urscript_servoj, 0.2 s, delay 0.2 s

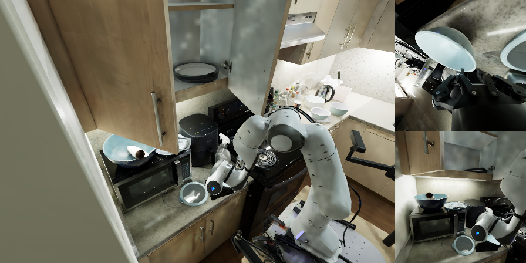R joints 23 31 -1 -128 -88 131 127, 543 66 97, 48 -62 -62, 54 76 -36, 42. Camera 0 730 1061, 60 -55 -58, -67 -74 0
servoj([0.3982, 0.5339, -0.0108, -2.2350, -1.5301, 2.2892, 2.2118])
rq_move(132)

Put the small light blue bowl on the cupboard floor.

servoj([0.3755, 0.6360, -0.0302, -2.1713, -1.6139, 2.3436, 2.2906])
rq_move(130)
